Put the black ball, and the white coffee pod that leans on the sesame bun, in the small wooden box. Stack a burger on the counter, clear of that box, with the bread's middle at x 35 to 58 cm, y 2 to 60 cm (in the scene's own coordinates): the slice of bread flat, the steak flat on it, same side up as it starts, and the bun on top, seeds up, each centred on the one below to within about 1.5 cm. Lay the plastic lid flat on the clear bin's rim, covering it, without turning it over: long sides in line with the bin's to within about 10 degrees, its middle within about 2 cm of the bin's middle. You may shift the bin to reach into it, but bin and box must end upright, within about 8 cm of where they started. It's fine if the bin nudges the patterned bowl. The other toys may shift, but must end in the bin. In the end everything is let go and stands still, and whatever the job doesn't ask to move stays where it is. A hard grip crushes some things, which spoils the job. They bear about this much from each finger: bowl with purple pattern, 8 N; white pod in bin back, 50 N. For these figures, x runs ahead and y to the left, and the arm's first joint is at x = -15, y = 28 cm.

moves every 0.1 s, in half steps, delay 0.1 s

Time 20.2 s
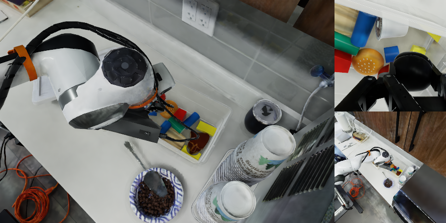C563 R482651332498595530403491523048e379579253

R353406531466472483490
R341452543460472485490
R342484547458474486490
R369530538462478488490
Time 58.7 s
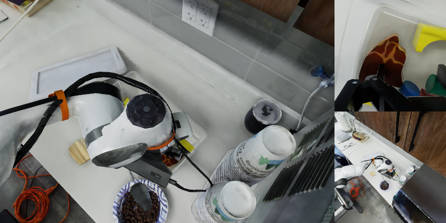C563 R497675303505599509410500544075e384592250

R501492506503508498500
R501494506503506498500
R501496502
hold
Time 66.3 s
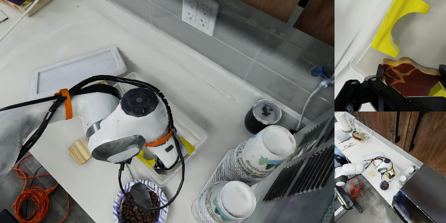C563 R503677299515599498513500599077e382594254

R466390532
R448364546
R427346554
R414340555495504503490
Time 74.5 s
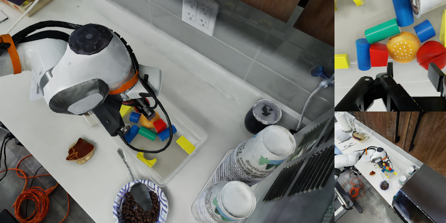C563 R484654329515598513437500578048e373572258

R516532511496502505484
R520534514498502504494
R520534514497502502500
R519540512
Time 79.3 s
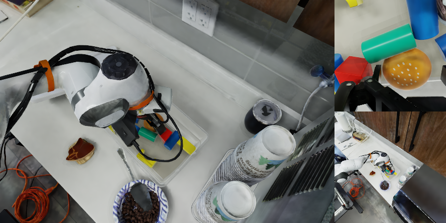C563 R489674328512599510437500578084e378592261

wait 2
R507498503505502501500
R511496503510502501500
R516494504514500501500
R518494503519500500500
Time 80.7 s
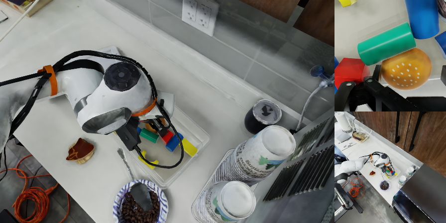C563 R491676328513598515439495579084e379592259

R503510505505496501460
R503508505505496501460
R503508505505496501460
R503508505505496501460
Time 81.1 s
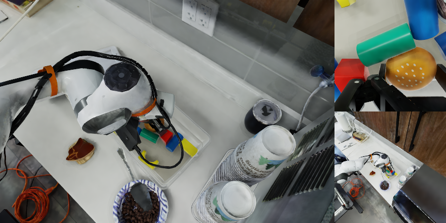C563 R491676328512598515439495579070e379592259

R503508505505496501460
R503508505505496501460
R503508505503498501460
R504510502
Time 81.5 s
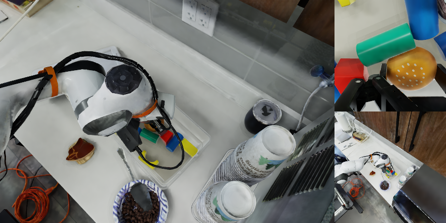C563 R491676328511598517438493578069e380592259

R504508502
R503508501
R500508500
R500510500
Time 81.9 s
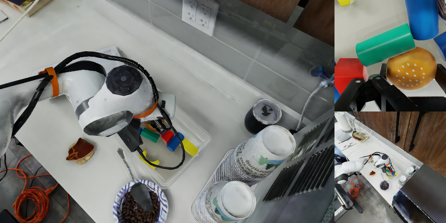C563 R491676329512598518438493578069e380593258

R497510499
R497510499
R497510499
R497510499
R497510499
R497508499
R497510499
R495486496
R492462495
R488432491
R483400487500500500490
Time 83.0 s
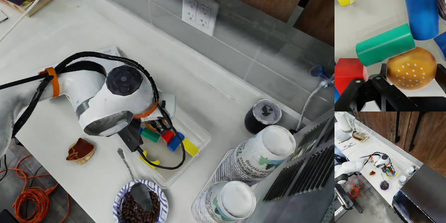C563 R492675329512598518438493578069e380592258

R466364479
R446340470500498500490
R420342457
R398352448
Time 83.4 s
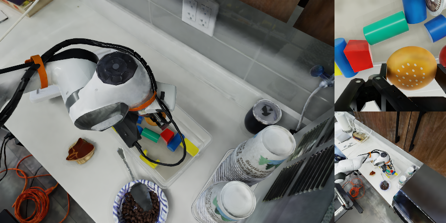C563 R492661329515597520437493578069e378582257

R375378438
R361400430
R348422424
R338436418
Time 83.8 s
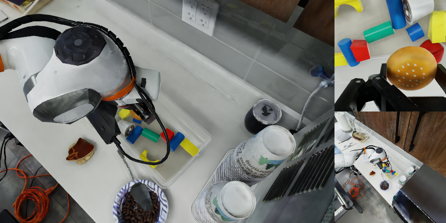C563 R482644324514597521437493577069e369561252

R328452413
R321462410
R317484408497502502490
R314500407
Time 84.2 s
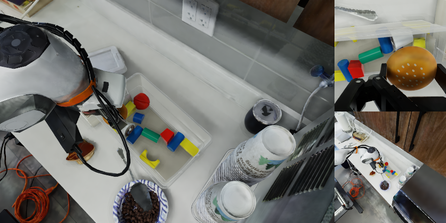C563 R463639317513597520437492577069e356544245

R326540411
R341572416498504501490
R374600432
R403616444
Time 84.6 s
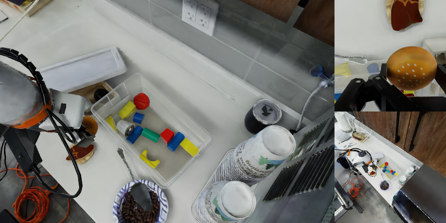C563 R443646308511598519437492577069e345534239

R437604461
R460588473
R479566485
R488550491
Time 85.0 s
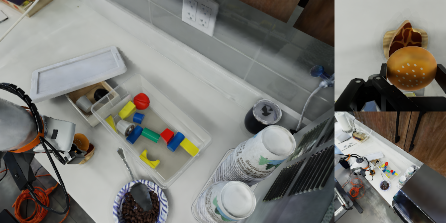C563 R434664303511598518437492578069e345535240

R491532494
R492518495
R492510495
R492504495
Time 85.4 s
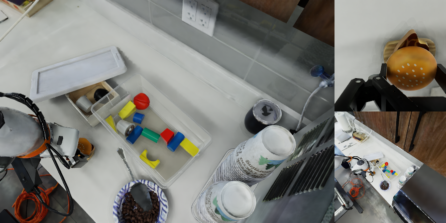C563 R434671303511598518438492578069e349537242

R492498495
R493494493
R491494494
R491494494
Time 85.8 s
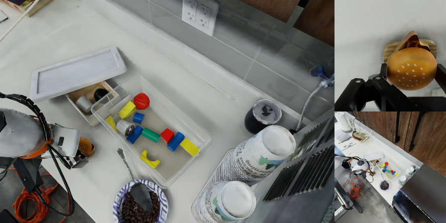C563 R434672303511598518438492578069e349538242

R491494494
R491494494
R491494494
R490494492
R490494492
R491494494
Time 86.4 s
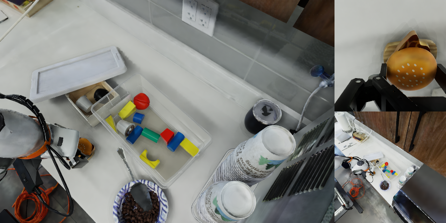C563 R434672303512597519438493578069e349537242

R494494494
R497494495
R501494497
R503494498
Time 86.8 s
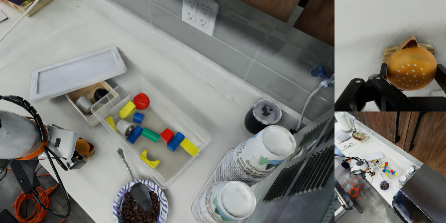C563 R432672302512598519438493578069e348537242

R504494500
R503496501
hold
hold
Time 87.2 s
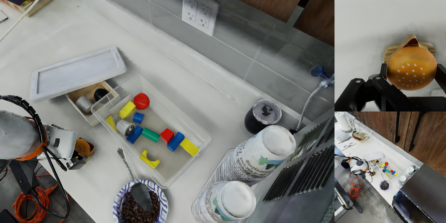C563 R433671302512598519438493578069e348537242

hold
hold
R501502502498500501516
R501500502498500501516
R501500502498500501516
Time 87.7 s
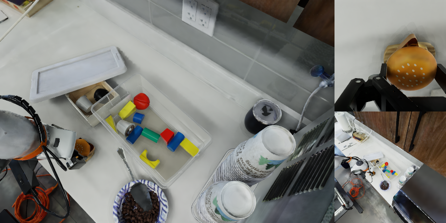C563 R433671302512598519438493578071e348537242

R501500502498500501511
R503472501
R503444501
R501414513498502501465
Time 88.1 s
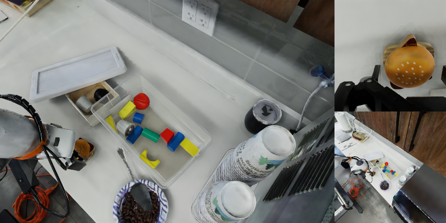C563 R432670302512598518438493578085e347536242

R499392526496504500465
R493400565489508502467
R489416598485514502477
R489438631480518503487
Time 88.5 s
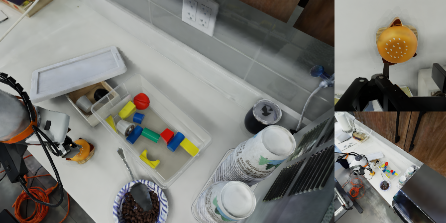C563 R432655308511598516439494579058e341533240

R494456651479520504500
R502470653478520502500
R513480652478520502500
R521490642479520501500
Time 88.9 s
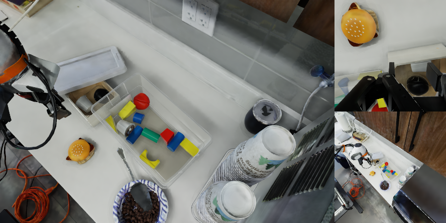C563 R426644328509599506446500584049e340535247

R526494634480520503500
R528498619482518501500
R528502607484516500500
R529516590487512498500
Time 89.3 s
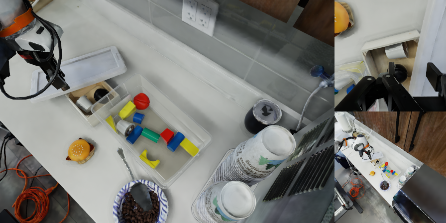C563 R424639346507600497453506588049e345543258

R527528575489510497500
R526548554492508498500
R526562538493506497500
R525554525496504498500
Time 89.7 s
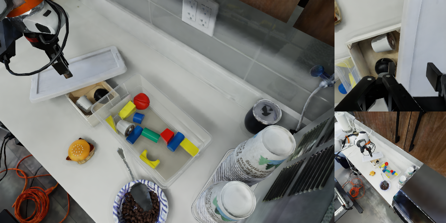C563 R425641356506599492456510589049e348551267

R523540514
R521524511
R517516508
R514514508
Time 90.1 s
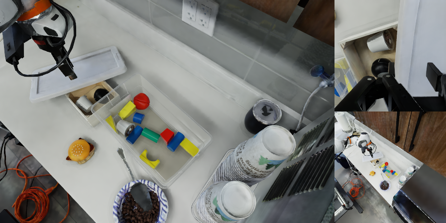C563 R426645357506599491457510589049e350555269

R510516505
R507514503
R504510502
hold
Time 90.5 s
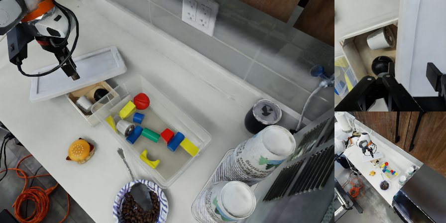C563 R428646358507599491457512590049e351556270

hold
R497496499
R497496499
R496498498
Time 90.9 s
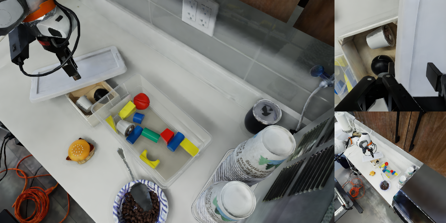C563 R428647358508599491458512590049e351557271

R496498498
R496498498
R496498498
R496498498
R498498497
R498498497
R498498497
R498498497
R498498497
R498498497
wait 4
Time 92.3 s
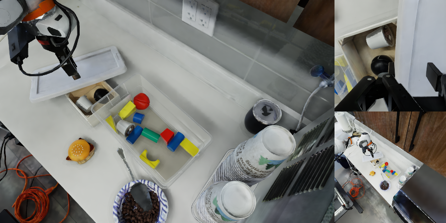C563 R428646358507599491457512590049e351557270

hold
hold
hold
hold
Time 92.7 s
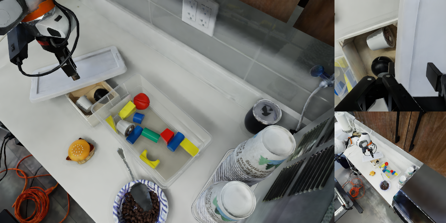C563 R428646358507599490457512590049e351557270

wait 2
R503522498
R506544494
R507556496
R511560498
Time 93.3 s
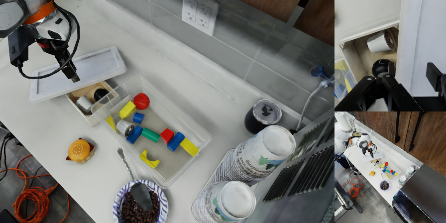C563 R427649357506599490457512590049e351557270

R512552504
R512544509
R513536511
R513532511
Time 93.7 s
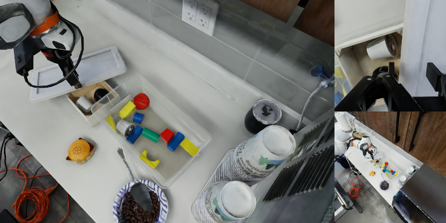C563 R427655355506599489457512590049e352557270

R513532511
R515532509
R516528511
R516522511
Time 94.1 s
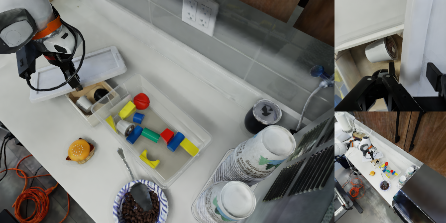C563 R427658355506599489457512590049e352558270

R516516514501502497460
R516514514501502497460
R516512514502502496460
R514514512501500497463
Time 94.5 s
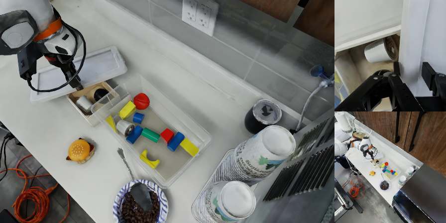C563 R427658355506599490458512590032e352558270

R513516511501500497472
R512516509501500497472
R512516509501500497473
R510516508
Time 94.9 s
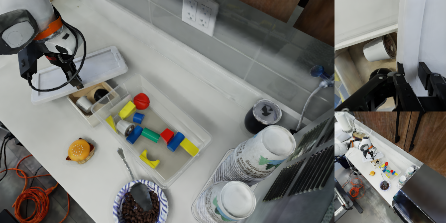C563 R428658355506599490458512590027e353558270

R510516508
R510516508
R510514508
R510514508
R509514506
R509514506
R509514506
R509514506
R509514506
R509514506
R509514506
R509498506503500501490
R509482506
R512448504517508508490
R513416502531514516490
R525382480547530523490
R533356454553540526490
